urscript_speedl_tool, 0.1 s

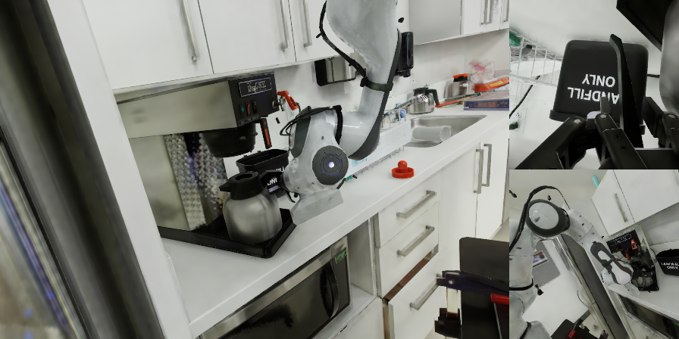R 31 297 773, -24 41 88, -94 14 -31, 33. Camera 418, -5 29 96, 98 18 0

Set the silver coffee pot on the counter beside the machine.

speedl(in_tool([0.000, 0.000, 0.000, 0.00, 0.00, 0.00]), a=5)
rq_move(163)
